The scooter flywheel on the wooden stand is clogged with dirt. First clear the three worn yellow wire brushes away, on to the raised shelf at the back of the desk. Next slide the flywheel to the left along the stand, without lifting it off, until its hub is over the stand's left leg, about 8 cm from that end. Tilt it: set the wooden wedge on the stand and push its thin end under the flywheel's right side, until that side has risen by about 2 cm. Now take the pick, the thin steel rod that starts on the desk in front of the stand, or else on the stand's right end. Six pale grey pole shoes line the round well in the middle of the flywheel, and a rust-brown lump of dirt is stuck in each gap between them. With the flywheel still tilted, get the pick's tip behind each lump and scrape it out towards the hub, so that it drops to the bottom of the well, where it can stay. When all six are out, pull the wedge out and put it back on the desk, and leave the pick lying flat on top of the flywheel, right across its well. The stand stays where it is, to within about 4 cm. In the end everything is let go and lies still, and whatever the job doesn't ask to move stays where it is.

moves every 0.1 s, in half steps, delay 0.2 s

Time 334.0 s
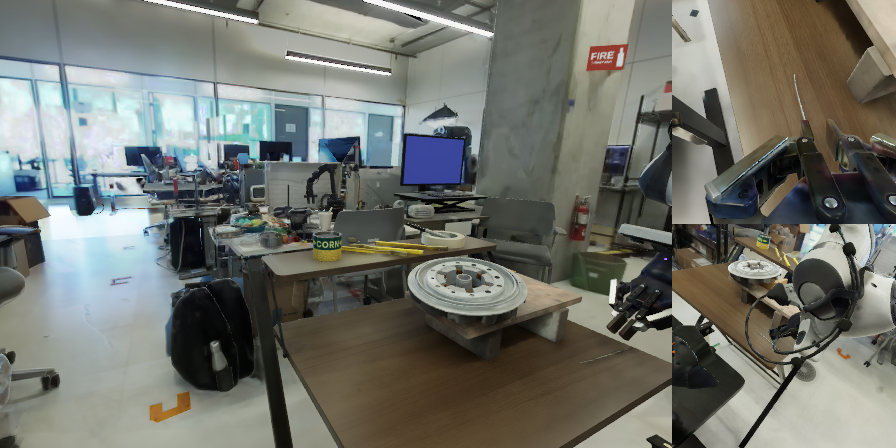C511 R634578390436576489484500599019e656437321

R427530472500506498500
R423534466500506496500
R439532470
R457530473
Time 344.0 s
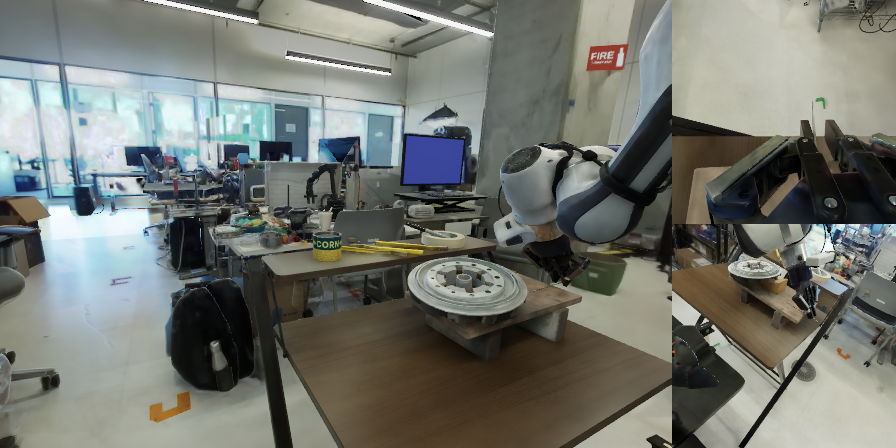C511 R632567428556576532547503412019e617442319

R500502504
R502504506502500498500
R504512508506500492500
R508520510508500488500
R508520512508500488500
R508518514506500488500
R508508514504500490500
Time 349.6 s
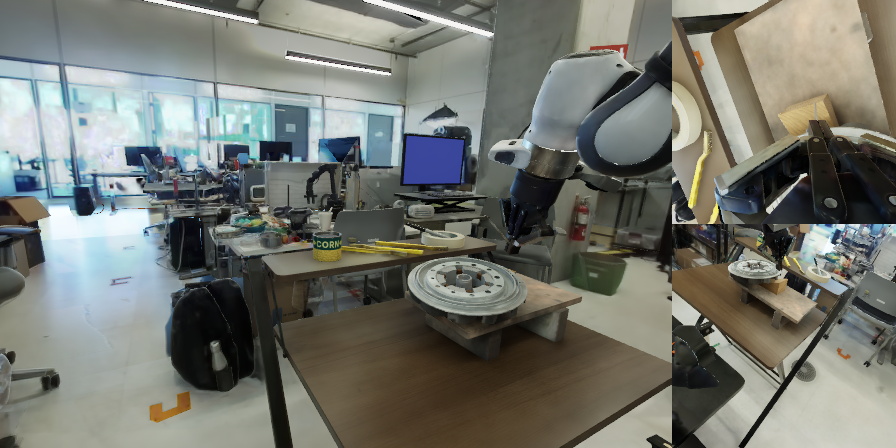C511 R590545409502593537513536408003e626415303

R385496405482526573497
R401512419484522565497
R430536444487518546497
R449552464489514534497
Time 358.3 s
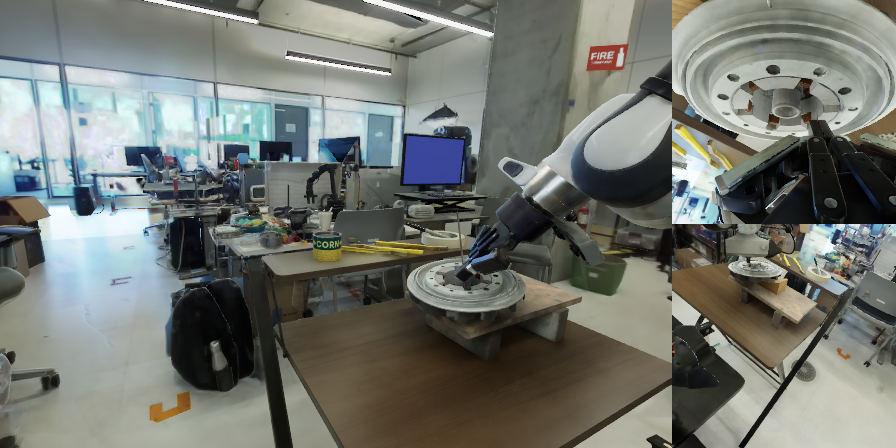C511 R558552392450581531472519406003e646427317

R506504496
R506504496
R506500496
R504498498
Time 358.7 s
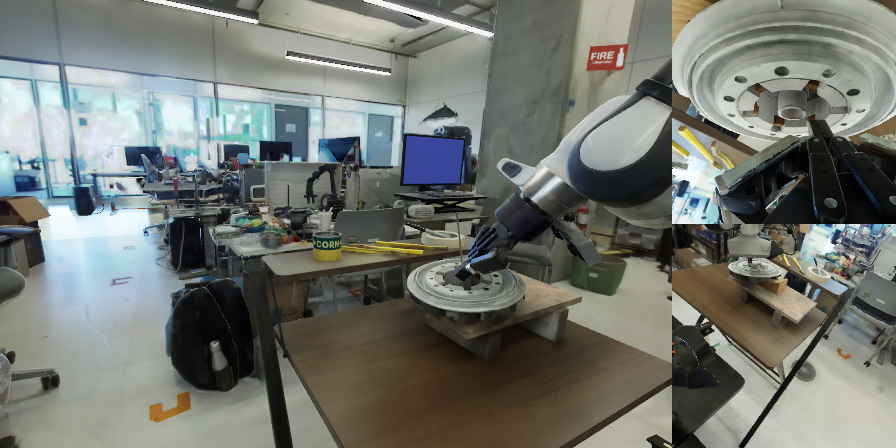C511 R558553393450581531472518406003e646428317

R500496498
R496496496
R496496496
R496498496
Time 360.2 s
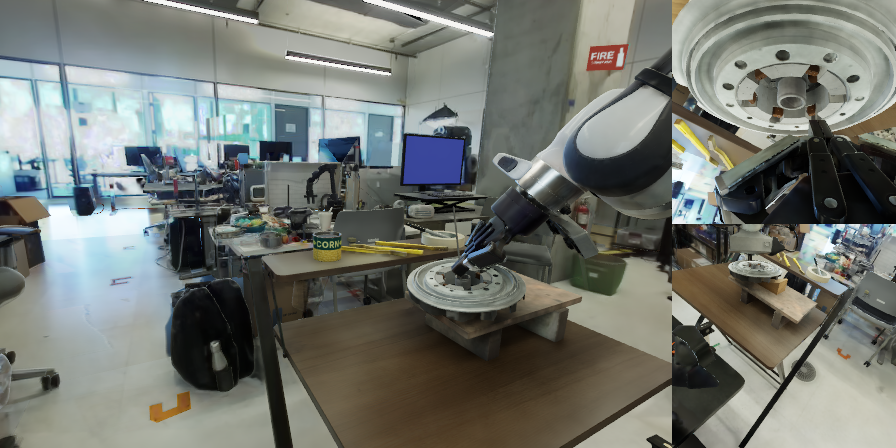C511 R556550394449581528474516405003e647427317

R512476574494506492497
R524486573494506494497
R532494569494508496497
R524508551494506498497
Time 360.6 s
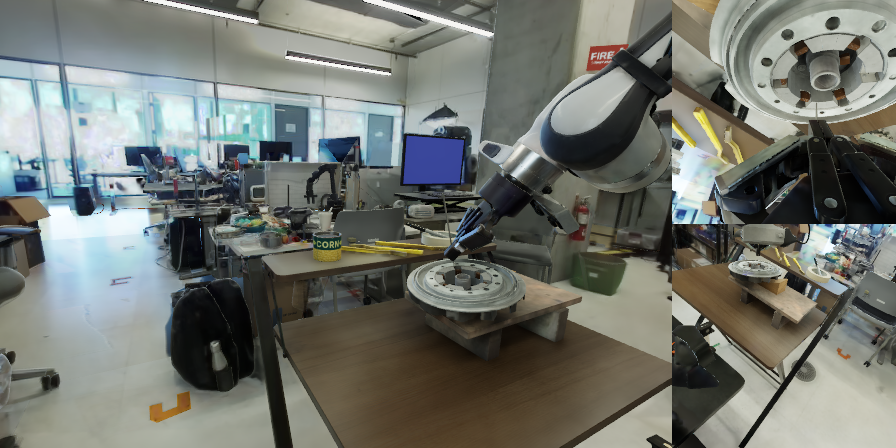C511 R556546401452584525475515404003e646427316

R515518536496504500497
R503522520
R496522512
R496514510
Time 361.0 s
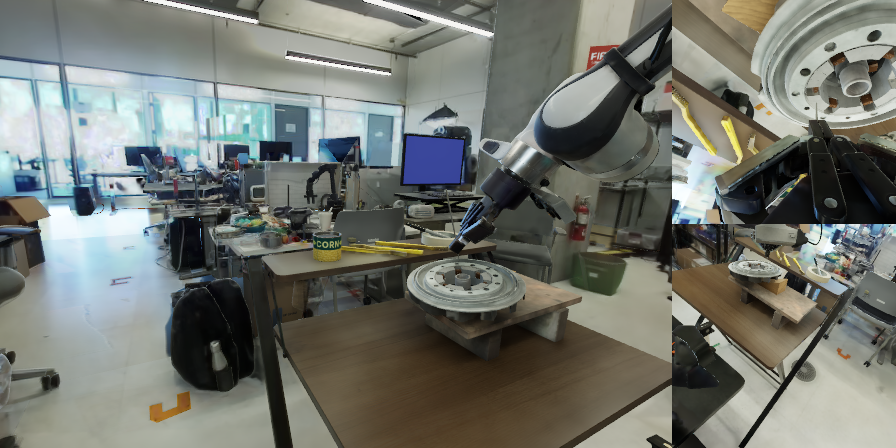C511 R561545409454585524473513404003e647428317

R496508510
R496504510
R496504510
R496504508
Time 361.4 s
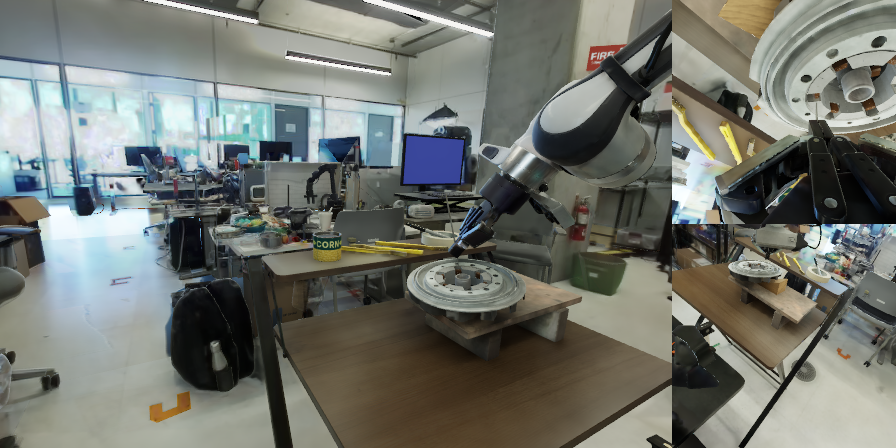C511 R561547409453585524473512404003e648430318

R496504508
R496504506
R496504504
hold
hold
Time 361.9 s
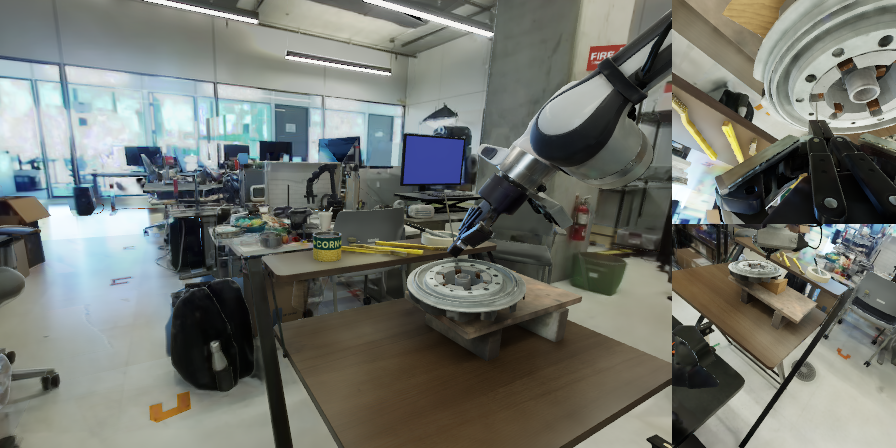C511 R560547410453585524473512404003e647431319

hold
hold
hold
hold
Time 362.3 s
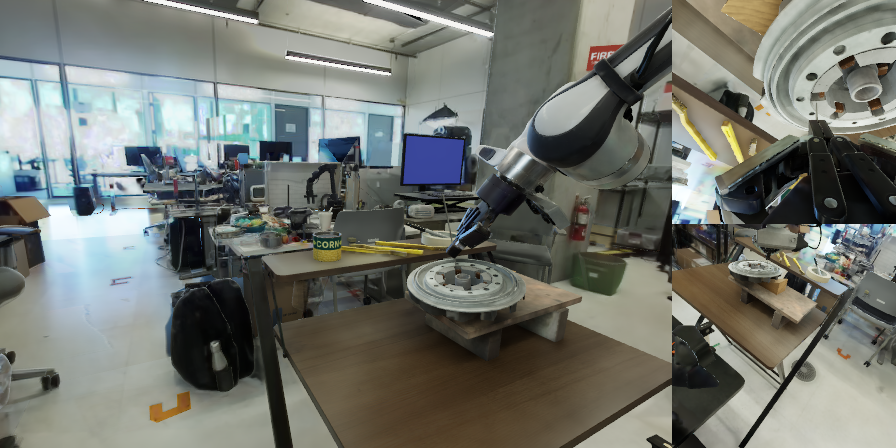C511 R560547410454585524473512404003e646431319

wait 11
R502502498
R504504498
R504510498
R506516500
R506520500
R504520500
R502514500
R500510502
R498506502
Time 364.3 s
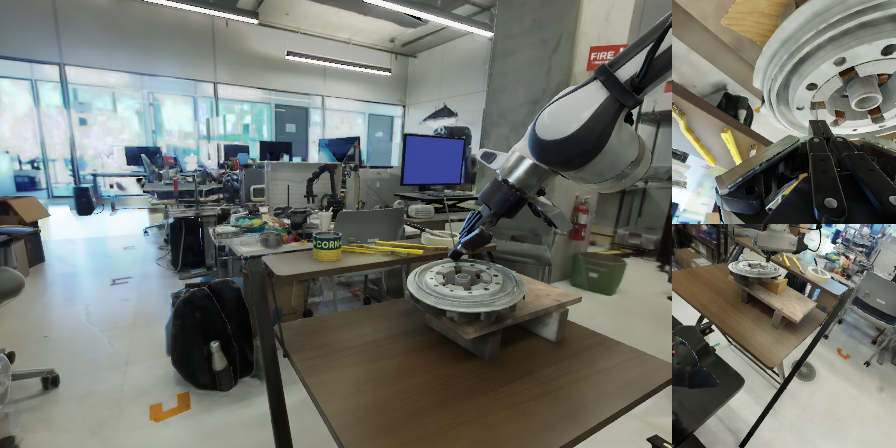C511 R561549410454586524473512404003e647431319

R498506502
R498506502
R498506502
R498506502
R498504502
hold
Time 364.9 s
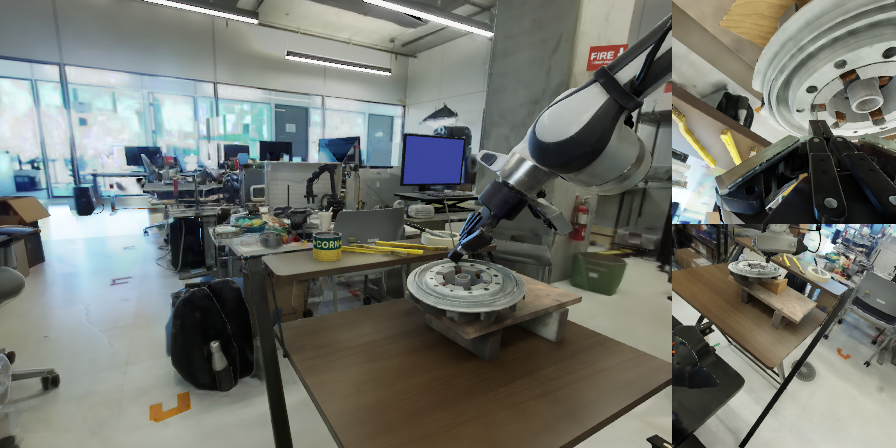C511 R561550410454585524473512404003e647432320

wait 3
R500500496
R500500492
R498502484
R497504476
R497506468
R497506460
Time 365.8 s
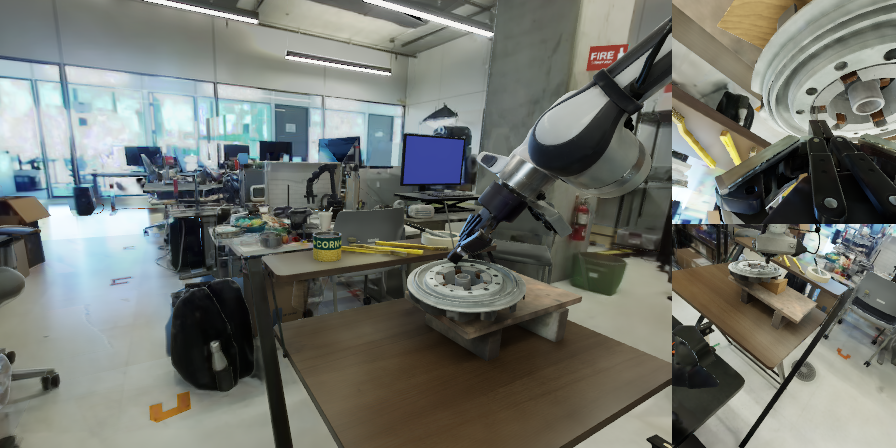C511 R561550410453585524473512405003e647433320

R497506456
R496508450
R499508452496500496497
R499508452494500496497
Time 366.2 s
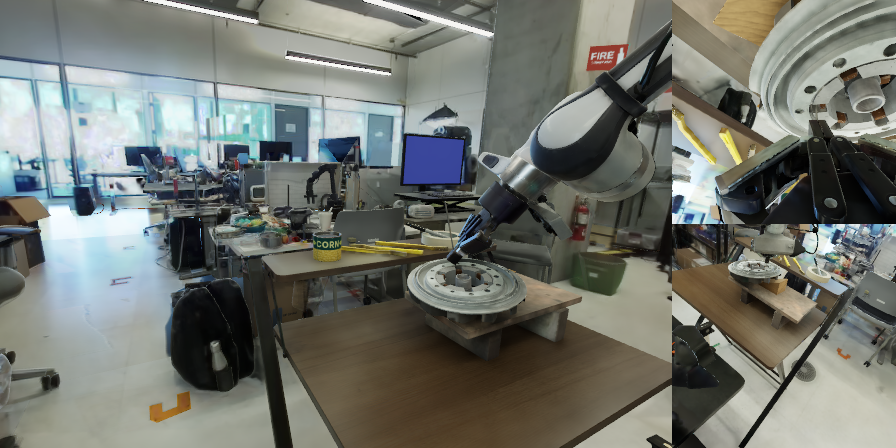C511 R560550410453584526472514405003e647433320

R501506456494500494497
R501500466496500496497
R505496474
R509492482
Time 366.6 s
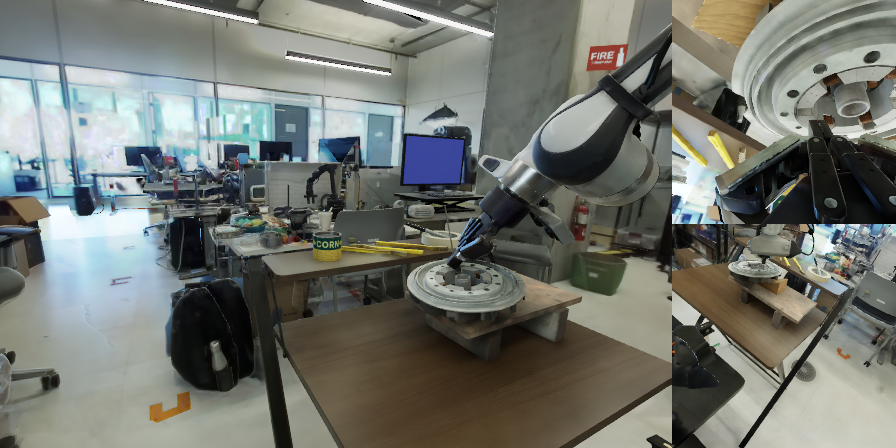C511 R559552406452584525473513405003e646432320

R510490488
R508490492
R506494496
R502498498
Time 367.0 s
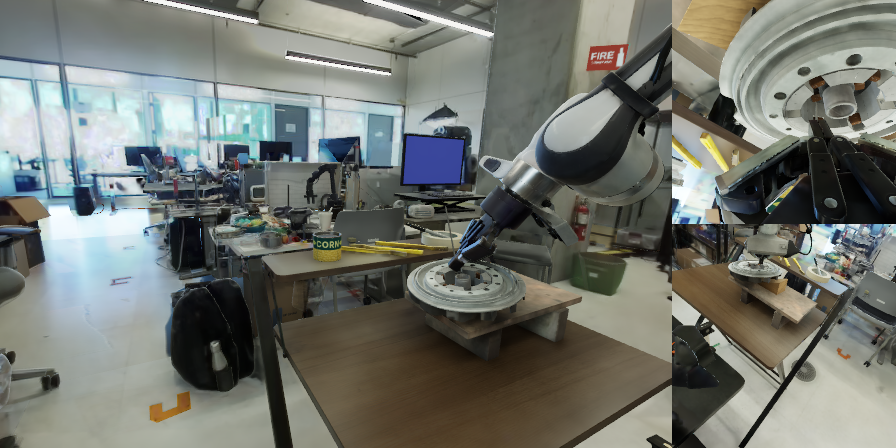C511 R559552404453585524473513404003e646431319

hold
R498504500
R496504502
R496502502
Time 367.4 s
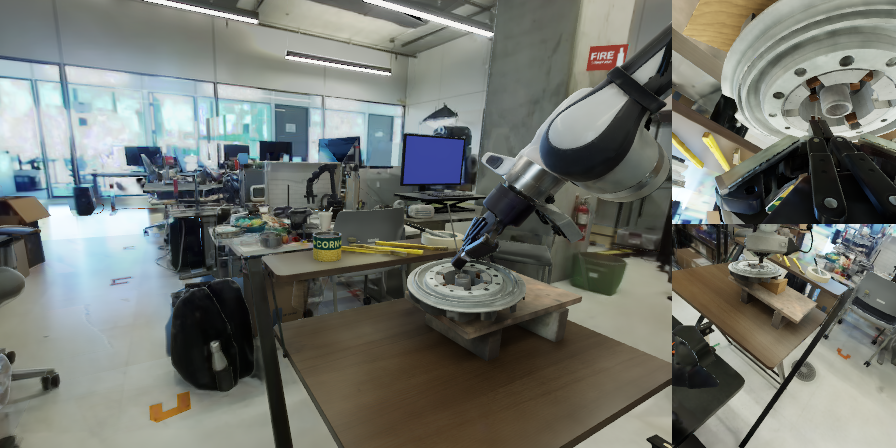C511 R560551404454585525473513405003e646429318

R496502502
R498502504
R498502504
R498502504
R498502504
R498502504
R498502504
R498502504
R498502504
R498502504
R498502504
R496490504
R494478504
R498468504502520502497
R500458500504538504497
R512458492508564504497
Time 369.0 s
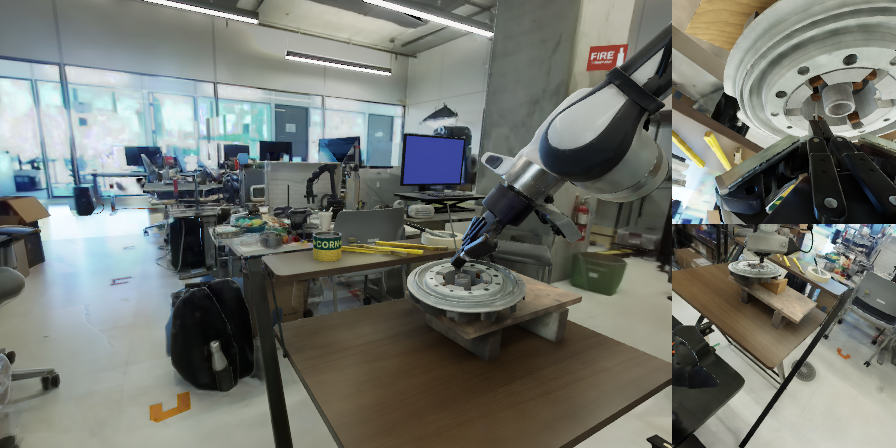C511 R560550405454585526472513405003e645429318

R521460479512582504497
R539460475514592504497
R553456474514598506497
R565460480514596508497
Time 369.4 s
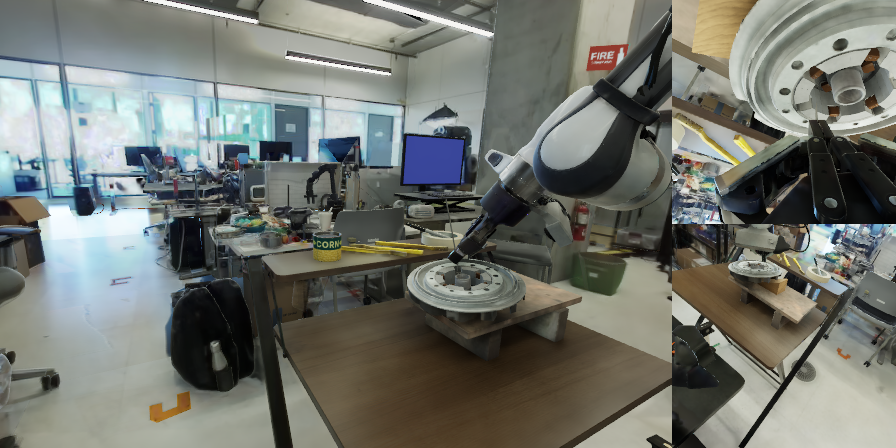C511 R560549407461582542445516418003e631426313

R573468482514592508497e345490389
R562484484510564506497
R546502485504538504497
R538518491500520502497
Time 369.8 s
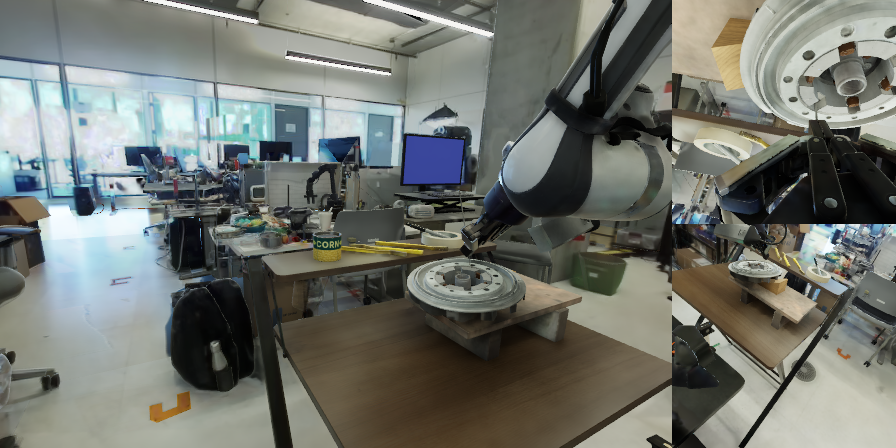C511 R566545406481577560416519449003e607422300

R540524497498512500497
R532522495498508498497
R522518491
R516514490
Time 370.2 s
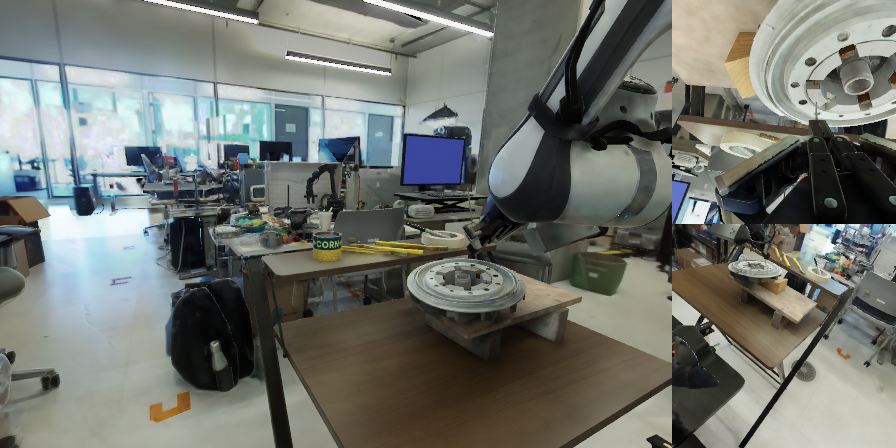C511 R569544406488575565409519463003e600423295

R514512490
R512510490
R512512490
R510510490
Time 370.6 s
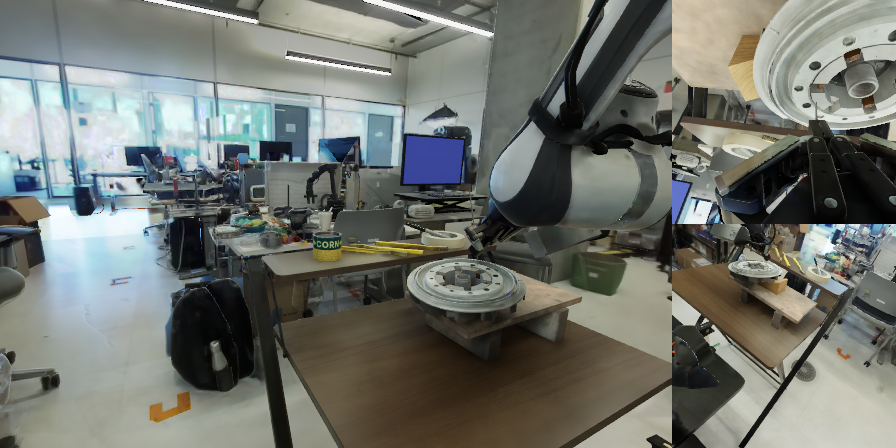C511 R570544406489575566409519463003e600424296

R508508490
R504506490
R500502492
R498500494
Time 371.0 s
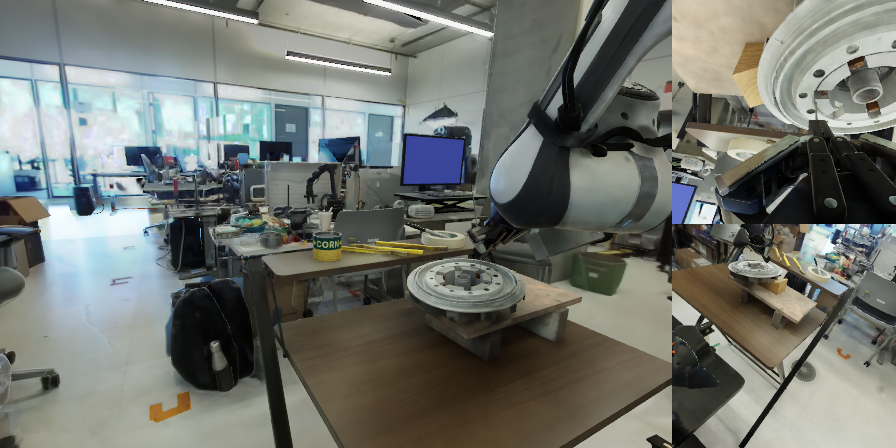C511 R571545405490575565408518465003e600424296

R496498496
R496498496
R498496498
hold
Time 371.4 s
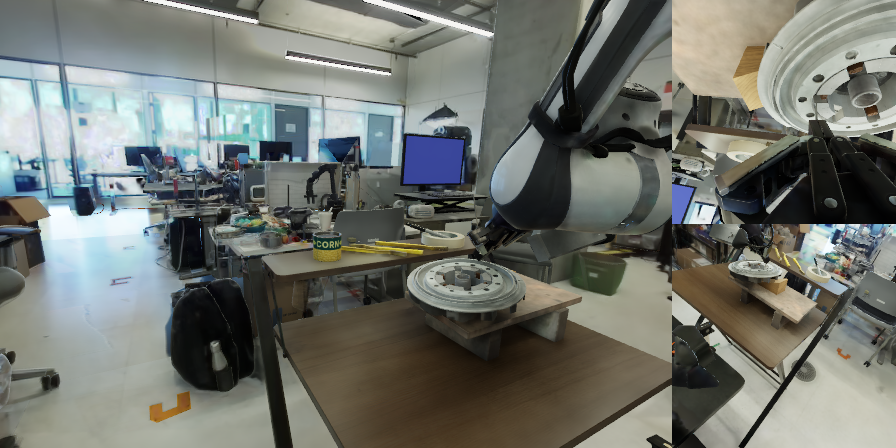C511 R572546405491576565408519465003e600424296

hold
hold
hold
hold
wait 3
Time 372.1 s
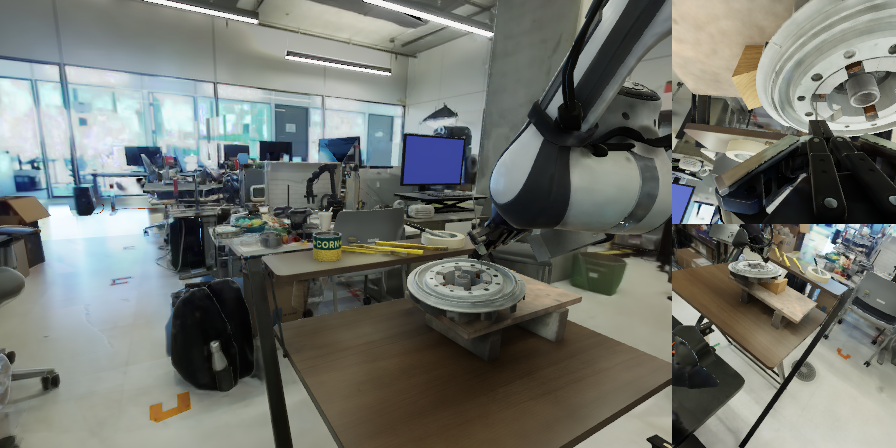C511 R571546405490575565408519464003e600424296

hold
R502502498
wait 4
R500506500
R500510500
R500516500
R500520502
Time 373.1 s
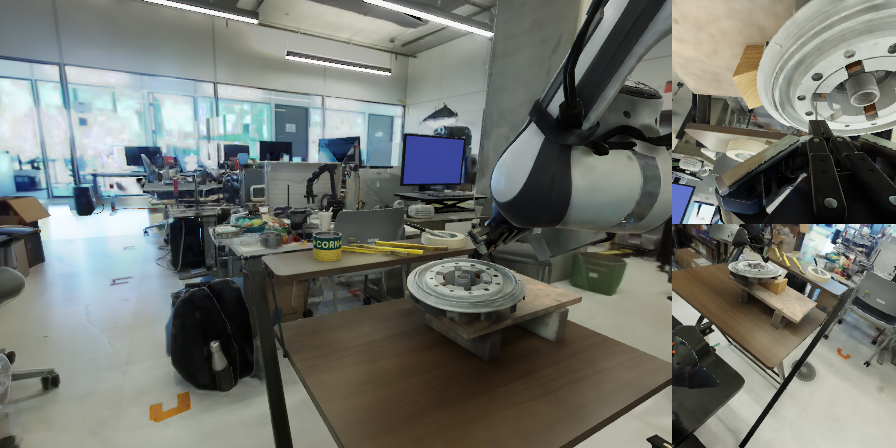C511 R571545405490576565408519464003e600423296

R502522504
R502522508
R502520510
R500518510
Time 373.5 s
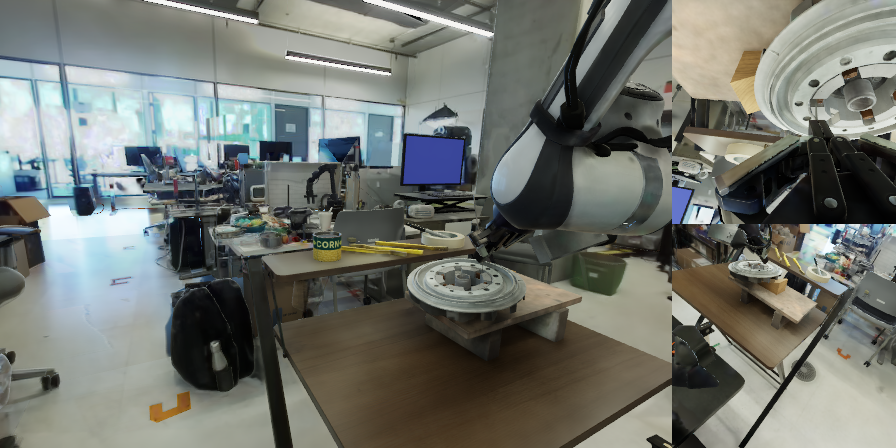C511 R571547404490576564408518464003e600423296

R500516510
R498514510
R498514512
R498514512
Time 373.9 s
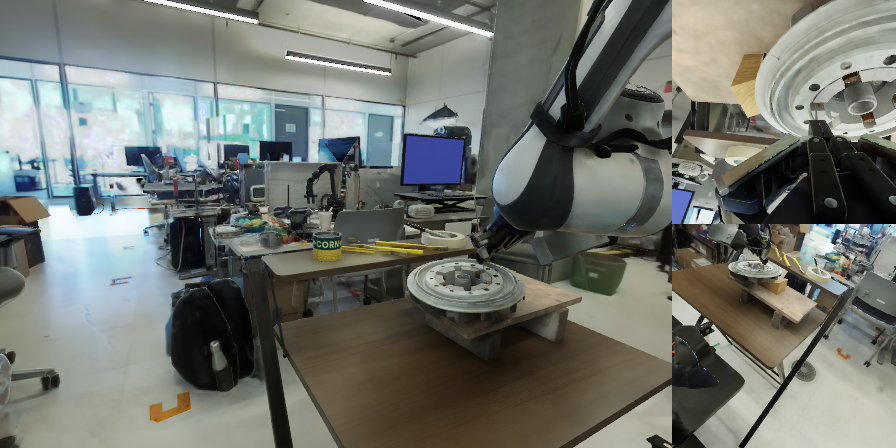C511 R572547403490577563408518465003e600424297

R498512512
R498508512
R496502512
R494500510
R494498506
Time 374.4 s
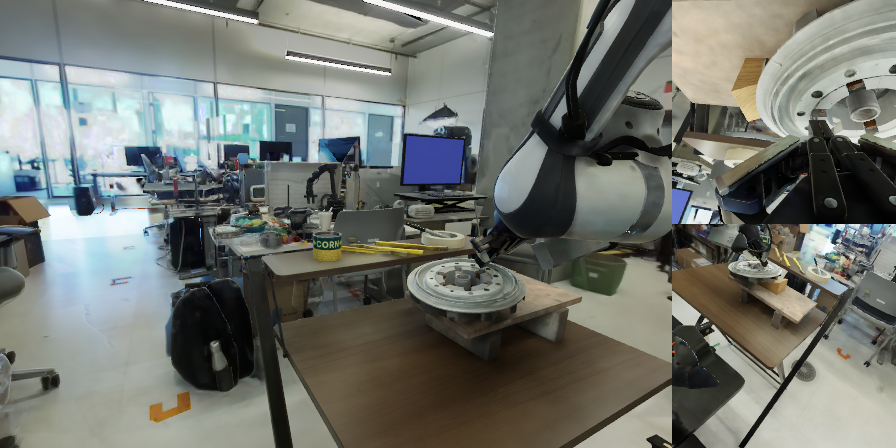C511 R572549403490577564409519464003e600425297

R496500504
hold
hold
hold
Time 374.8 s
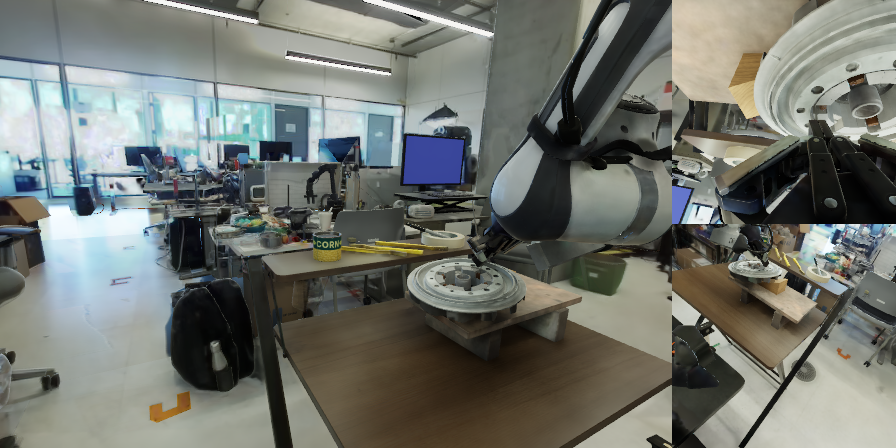C511 R571549405490576565409519464003e600426298

hold
R498500496
R492502494
R486504490
R478506489
R472508487
R465510483
R459510481
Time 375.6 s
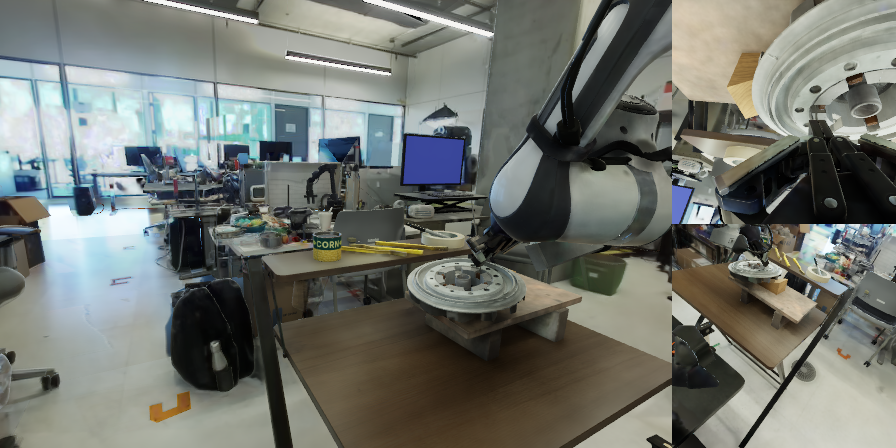C511 R571549405490575565408519464003e599426298

R459510479
R476506487
R492502496
R504498502
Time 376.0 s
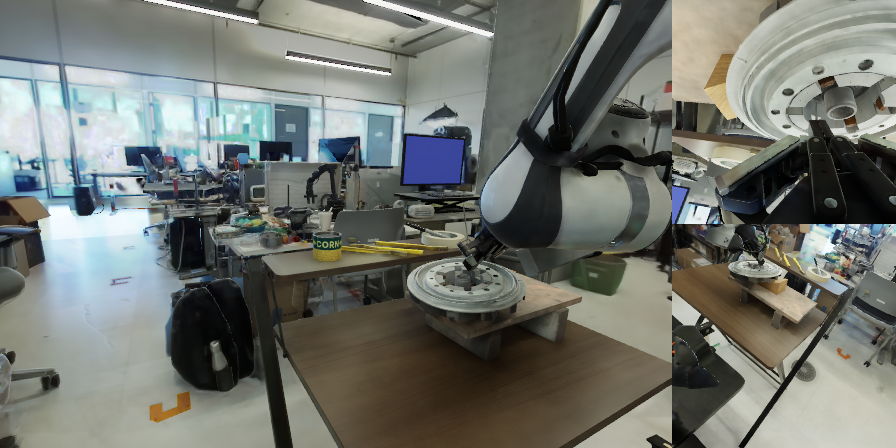C511 R566551403489575565409518463003e597427297

R506498502
R504498500
hold
hold
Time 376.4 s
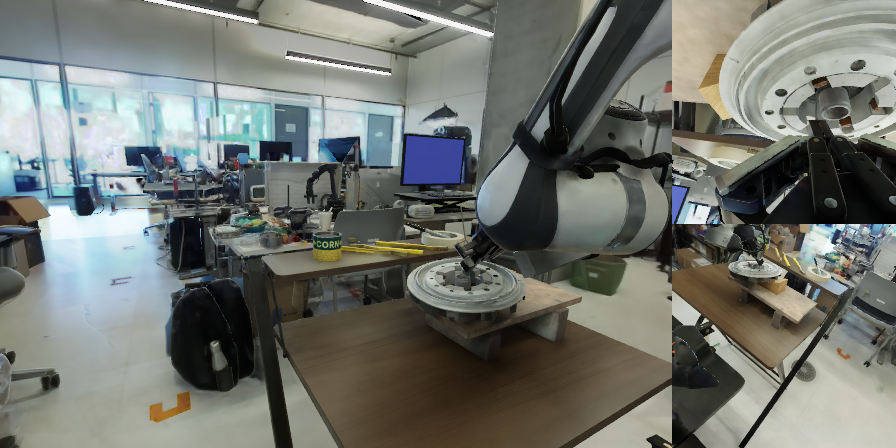C511 R565551402489575565409518464003e596428296

hold
hold
hold
hold
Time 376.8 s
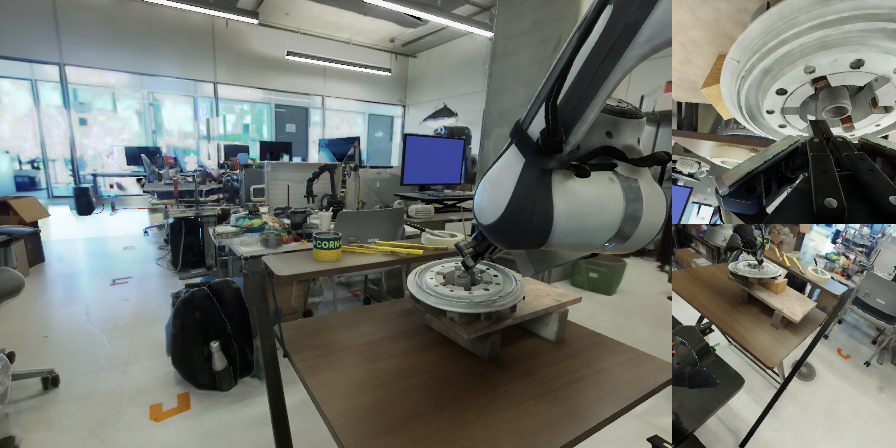C511 R565551402490575565408518465003e595428295

hold
hold
hold
hold
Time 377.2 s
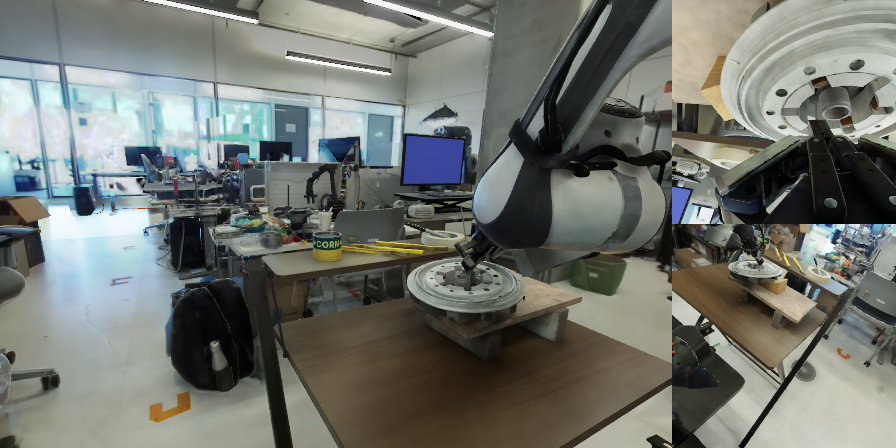C511 R565551402490576565408518465003e594428295

R500488500
R502478500
R494468484
R487460466
R470464451
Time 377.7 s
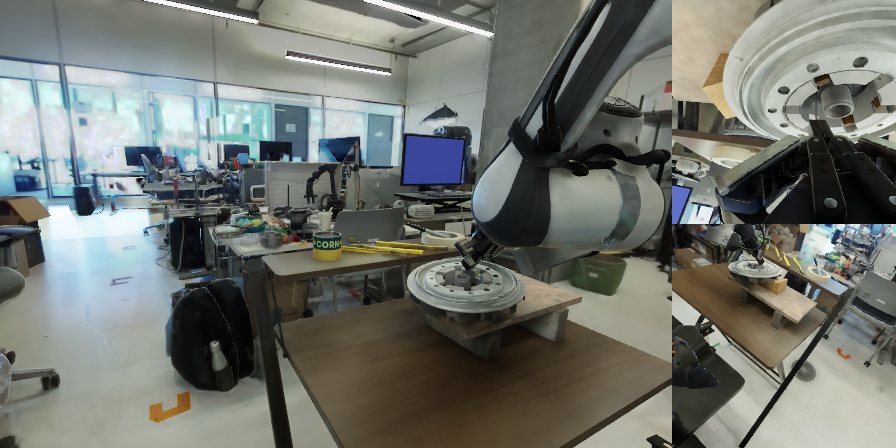C511 R565550403491576565408519465003e594428295

R460472437
R446488446
R437496460
R439504480
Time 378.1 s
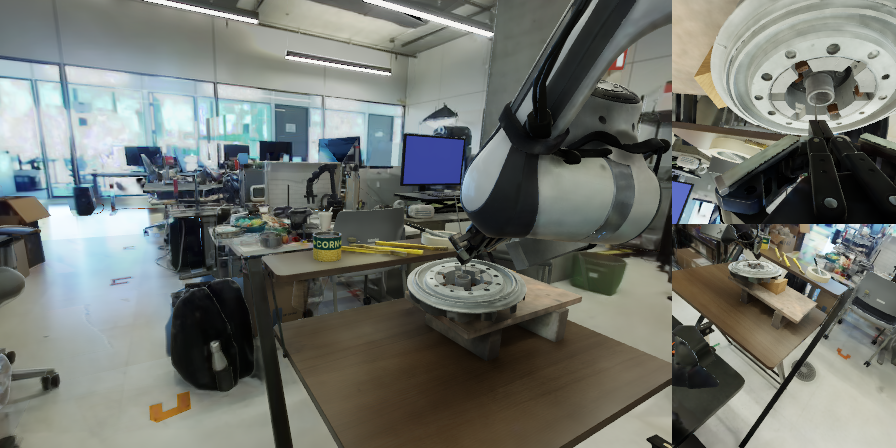C511 R560547399491575566408519465003e591427289

R442510498
R462518509
R482522515
R498522514
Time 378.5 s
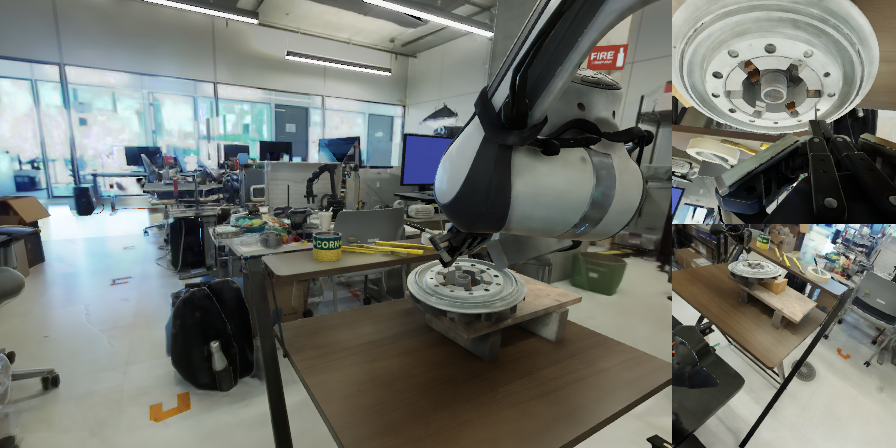C511 R550547394489576564409518463003e585428281

R506518514
R506510510
R504504510
R504500508
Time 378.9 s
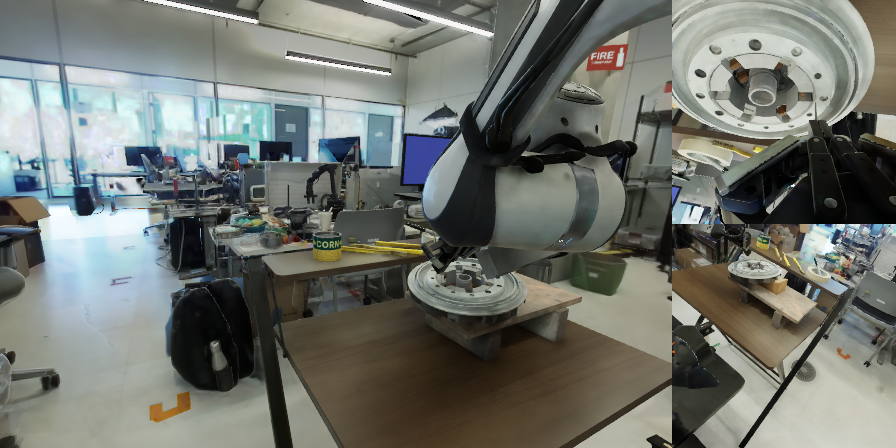C511 R549549395490576564409519463003e582432280

R504500508
R506500508
R506502506
R504502504
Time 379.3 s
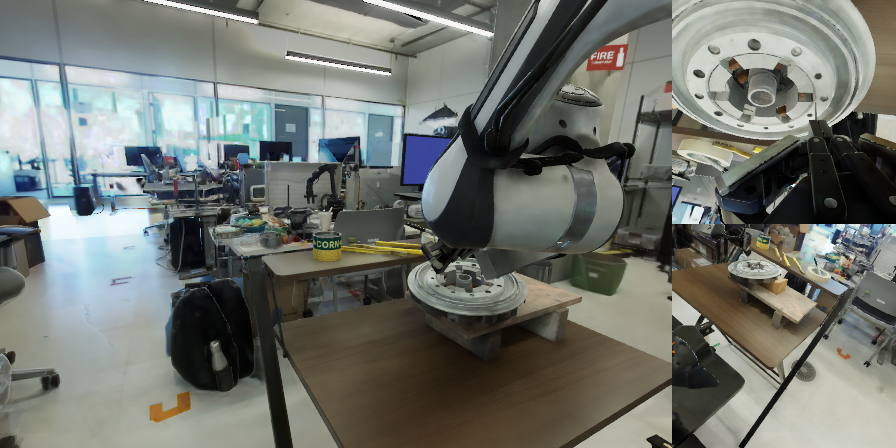C511 R549550395490576564409519463003e582432280

hold
hold
R494500498
R496498498
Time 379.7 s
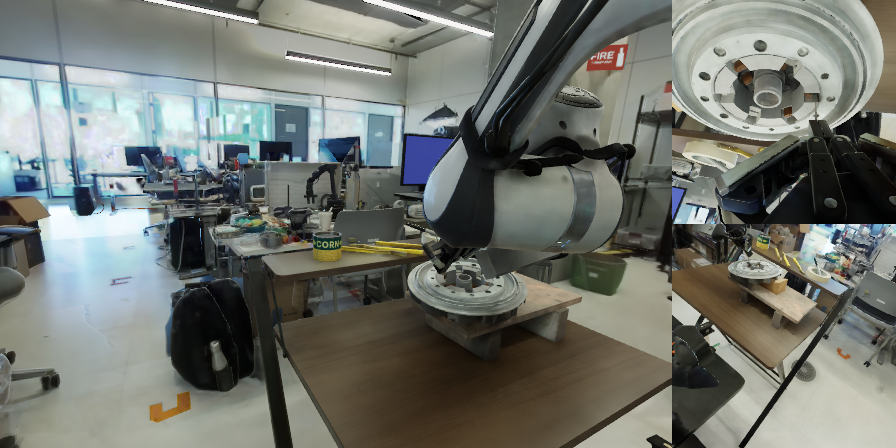C511 R550550396491576564408519465003e582432281

hold
hold
hold
hold
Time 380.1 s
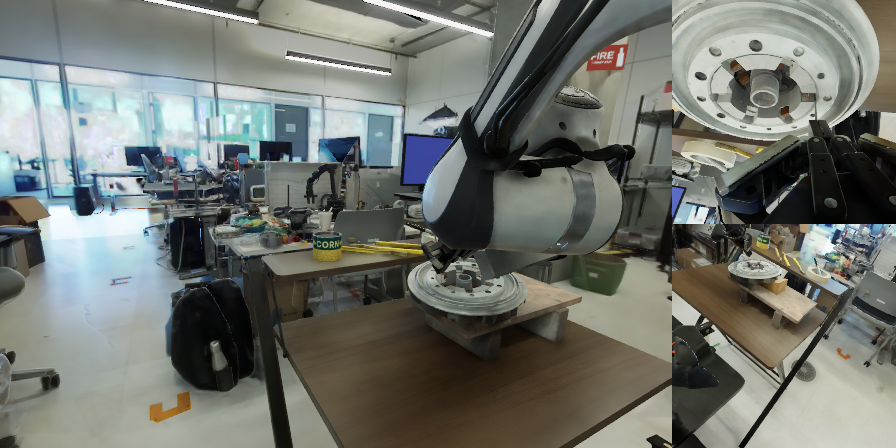C511 R549550396490576565408518465003e582433281

hold
hold
hold
R502504498
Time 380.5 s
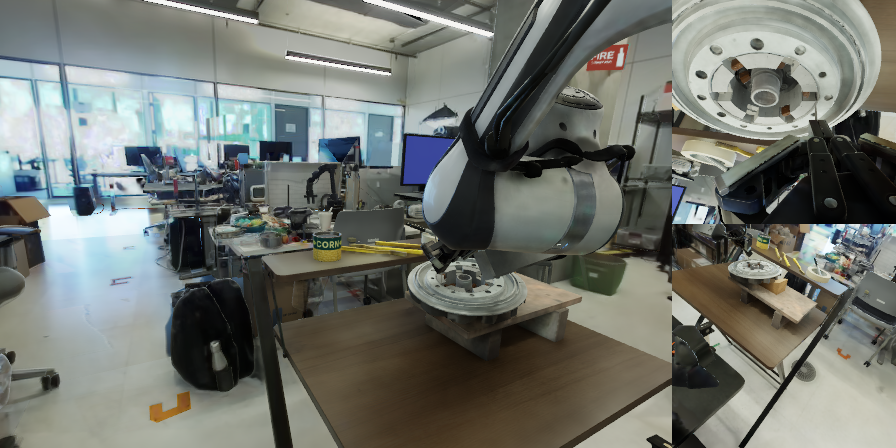C511 R549550396490576565408519464003e582433281

R502506498
R504512498
R506516500
R508518500
R508522500
R510522498
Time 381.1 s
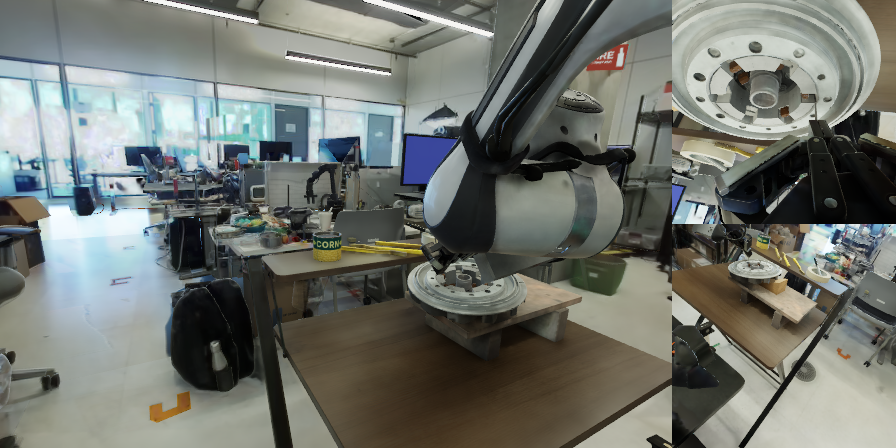C511 R549550396490575565408519464003e582433282

R510522498
R510520496
R510520496
R510520494
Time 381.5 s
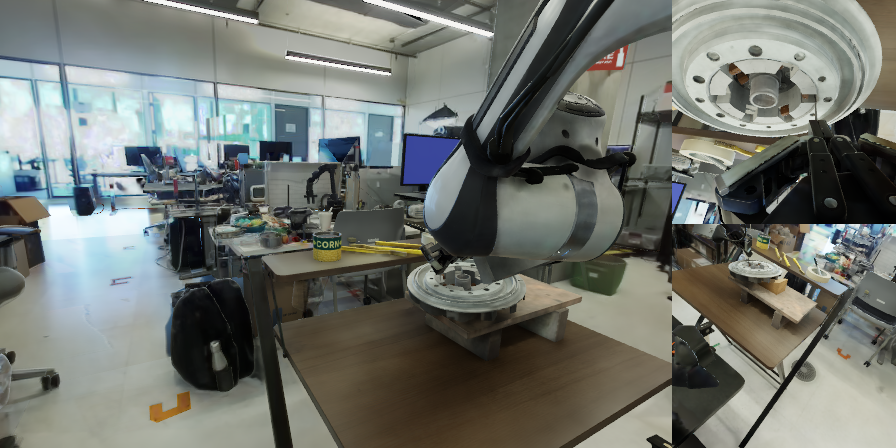C511 R549550397489574566408518464003e583433283

R510520494
R510520494
R510520494
R508514496
R506508496
R502496496
R500486498
R498484496
R498482496
R500486492
R504492488
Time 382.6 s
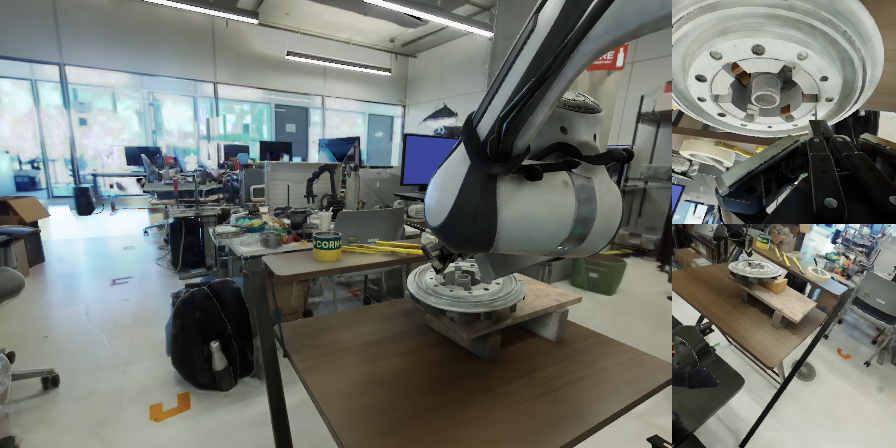C511 R549550397490575565409519464003e582433283

R506496490
R506498490
R502496490
R500494492
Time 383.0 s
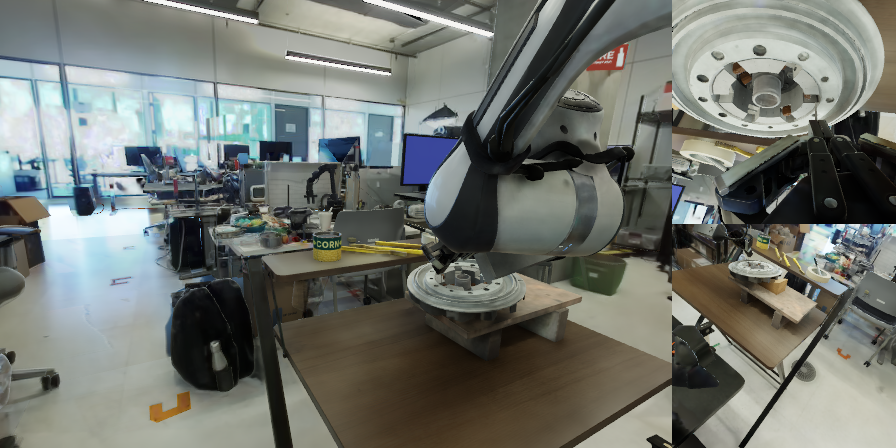C511 R549550397490575565409519464003e582433282

R500492494
R500490494
R500488494
R500488494
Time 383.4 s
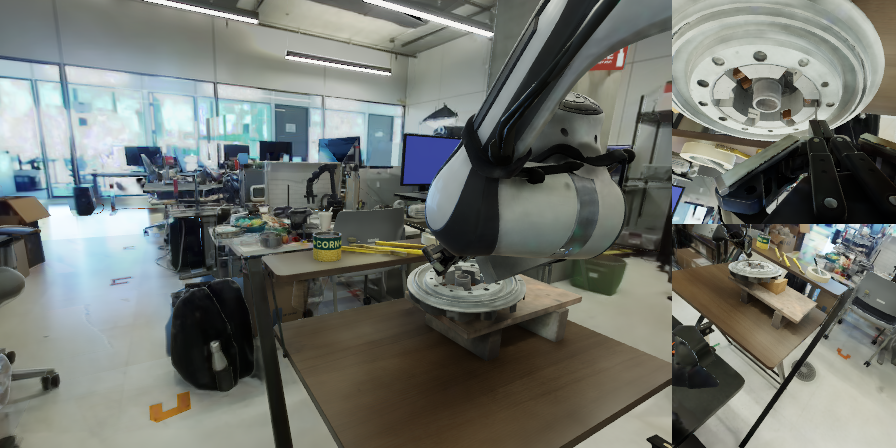C511 R550551396490576565409519464003e582433282

R500488494
R498488494
R498488494
R498488494
R500490496
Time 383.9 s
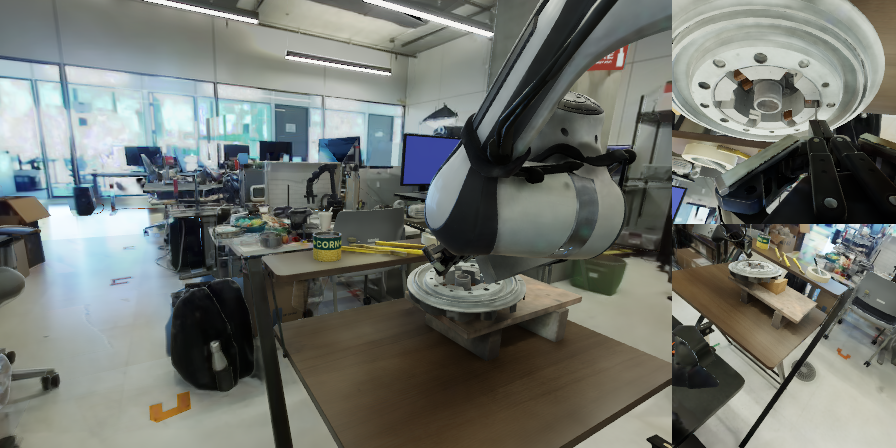C511 R550551396491576565408518465003e582433282

R504494498
R506498498
R506500500
R504500500
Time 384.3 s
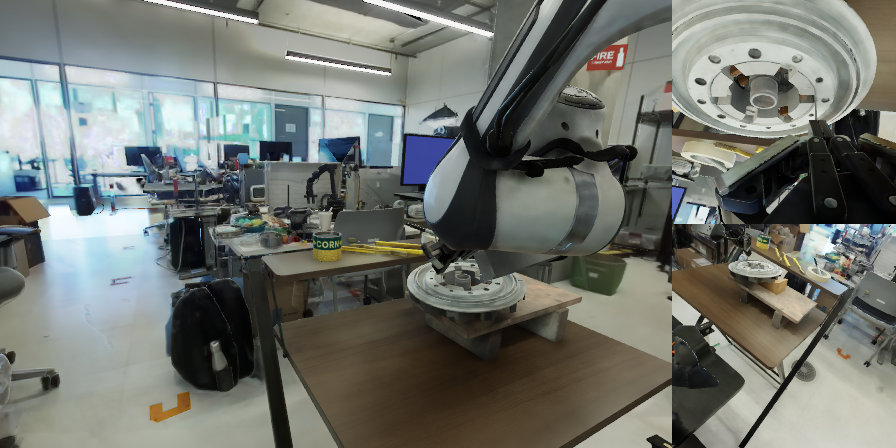C511 R549550395490576565408518465003e582432281

hold
hold
hold
hold
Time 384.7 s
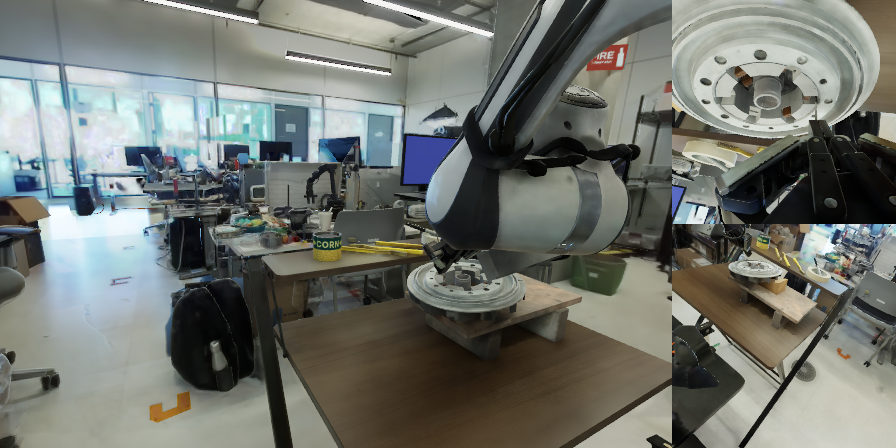C511 R550550395490576565408519464003e582432281

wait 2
R498502504
R498502504
R496502506
R494504508
R494504506
R494506506
R494506506
R494506506
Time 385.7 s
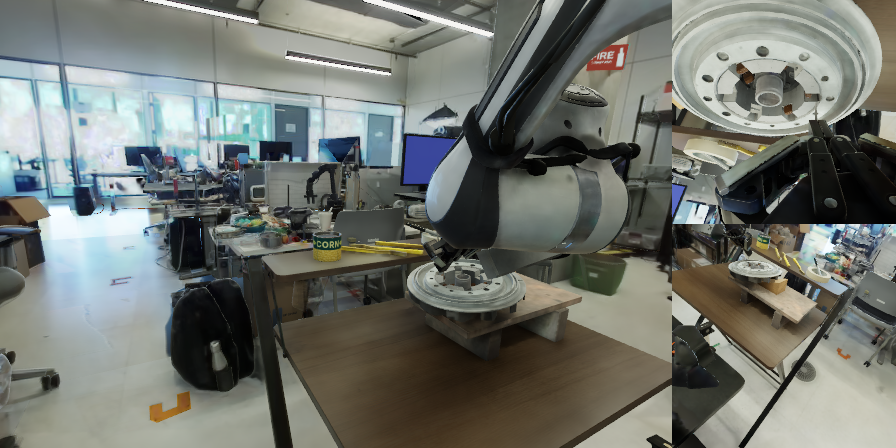C511 R550549396490575565408519465003e582432281

R494506506
R494506506
R492504506
R494504506
R496504506
R498504504
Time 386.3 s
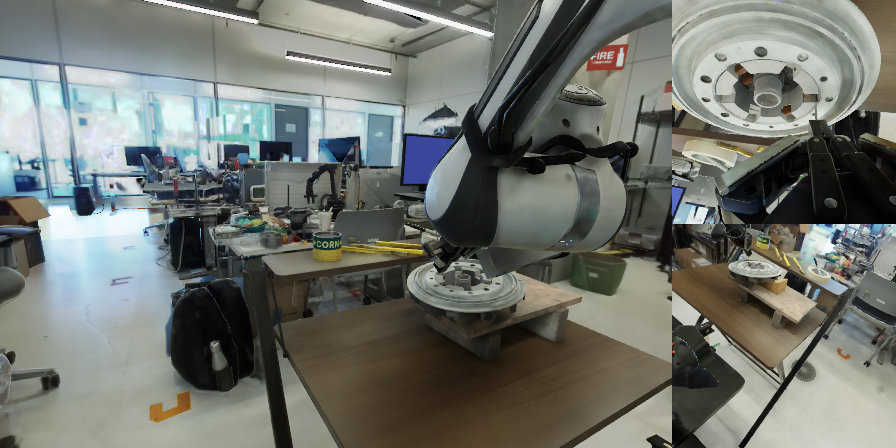C511 R550549396490576564408518464003e582432281

R500506504
R500504502
hold
hold
